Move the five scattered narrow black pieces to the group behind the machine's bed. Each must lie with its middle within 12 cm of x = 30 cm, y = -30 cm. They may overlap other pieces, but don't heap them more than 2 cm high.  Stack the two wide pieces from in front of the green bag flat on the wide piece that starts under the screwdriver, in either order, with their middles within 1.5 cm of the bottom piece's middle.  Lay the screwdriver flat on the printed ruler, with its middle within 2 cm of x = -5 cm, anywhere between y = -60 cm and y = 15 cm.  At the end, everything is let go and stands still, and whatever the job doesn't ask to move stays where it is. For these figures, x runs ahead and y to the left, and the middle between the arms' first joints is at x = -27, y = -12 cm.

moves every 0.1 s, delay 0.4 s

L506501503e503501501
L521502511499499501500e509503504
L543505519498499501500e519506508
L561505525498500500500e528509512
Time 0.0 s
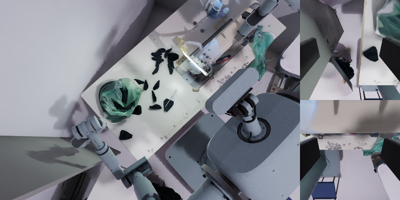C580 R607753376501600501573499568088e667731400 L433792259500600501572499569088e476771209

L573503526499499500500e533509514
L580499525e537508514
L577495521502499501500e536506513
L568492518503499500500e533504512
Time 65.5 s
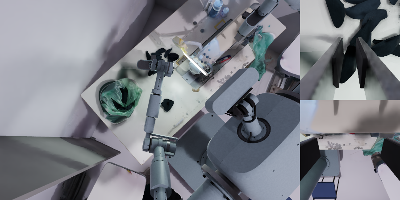C580 R607753376501600501573499568088e667731400 L501819356499596529600502497017e499757247

L506499507503478491500e502500500
L505499507503480492500e503500500
L505499507502481492500e503500501
L505499506502481492500e502500501
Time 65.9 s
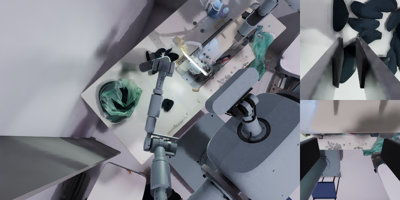C580 R607753376501600501573499568088e667731400 L503818360499594533594490531017e500757247

L505499506502482492500e502500500
L504499506502484493500e501500500
L504499505502484493500e501501499
L504499505502486493500e501501499
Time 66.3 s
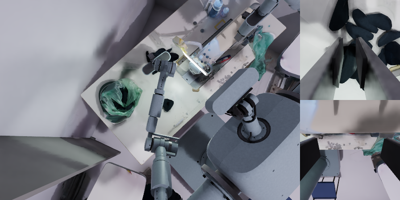C580 R607753376501600501573499568088e667731400 L506818363500593537575476561017e501758247

L503499504502487494500e501501499
L503499504501488495500e502501500
L503499503501490495500e502500500
L503499503501492496500e500501499
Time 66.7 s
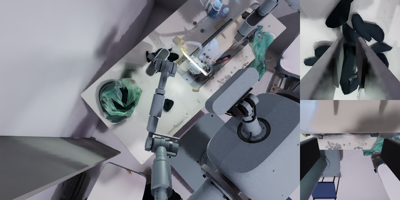C580 R607753376501600501573499568088e667731400 L507818365501592539558468574017e501758248

L502500502501494497500e500501499
L501499502501496498500e500501499
L500499501500497498500e500500500
Le500500500
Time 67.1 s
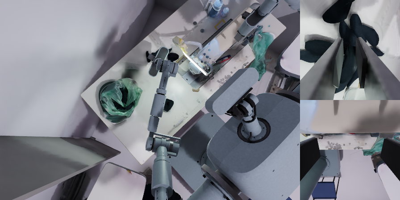C580 R607753376501600501573499568088e667731400 L509817367501591541543463582017e502758248

hold
hold
hold
hold
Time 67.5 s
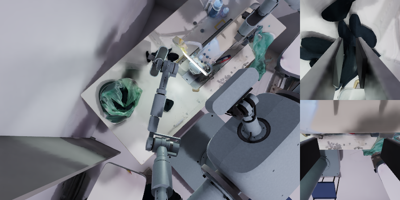C580 R607753376501600501573499568088e667731400 L509817367501591542537461584017e502758248

L500506500
L500513500
L500511499
L500507499e493500498
L500504500e491499499
L500502500500501501514
L499501500500500501513
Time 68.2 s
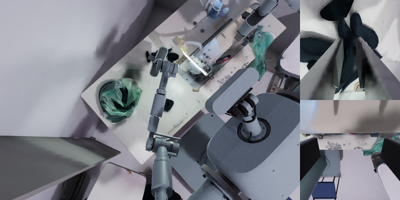C580 R607753376501600501573499568088e667731400 L509820367502591542537460584017e502758248

hold
hold
hold
hold
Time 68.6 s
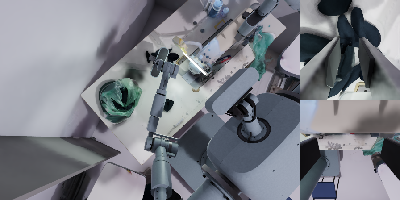C580 R607753376501600501573499568088e667731400 L511822367502591542537460584030e501758248

L501491500
L500482500
L500472486501500500540
L500465471501500500540
L500464465501500499540
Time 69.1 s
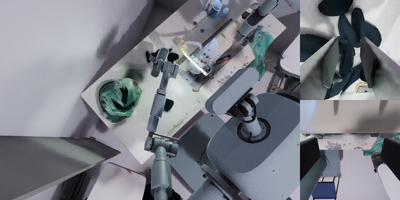C580 R607753376501600501573499568088e667731400 L511821367502591542537460584030e501758247

L499468464500500499521
L500466465500500500506
L501465466
L501481482
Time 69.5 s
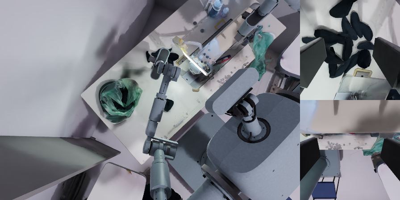C580 R607753376501600501573499568088e667731400 L510806358502590543537459584082e499761242

L500496496
hold
hold
hold
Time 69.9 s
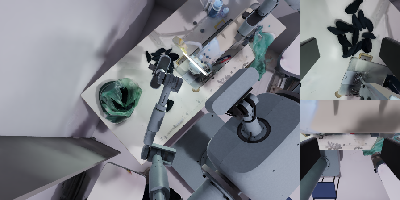C580 R607753376501600501573499568088e667731400 L510794346502590543537460584087e497765237

hold
hold
hold
hold
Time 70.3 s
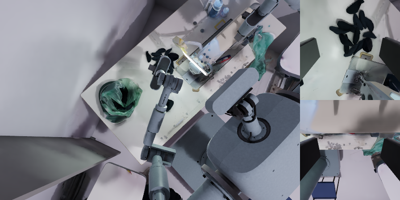C580 R607753376501600501573499568088e667731400 L510793345502590543537460584087e497765237

hold
hold
hold
hold
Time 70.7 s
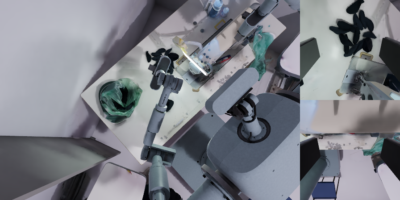C580 R607753376501600501573499568088e667731400 L510793345502590543537460584087e497765237

hold
hold
hold
hold
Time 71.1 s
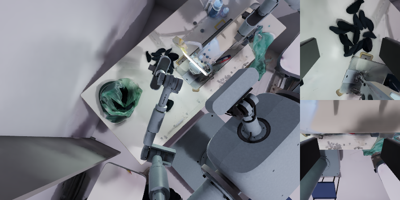C580 R607753376501600501573499568088e667731400 L510793345502590543537460584087e497765237

done
